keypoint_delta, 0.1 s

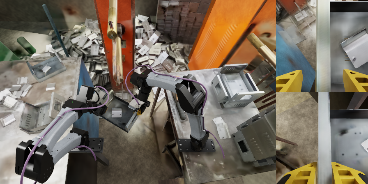R 2 809 359, -32 77 -55, -86 1 51, 12. L -205 811 399, 27 86 43, 87 -2 -50, 45. Camera 899, 1 85 52, 100 -1 0

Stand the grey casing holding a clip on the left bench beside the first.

R500500500490500506510500494 L503506505512491507505491514
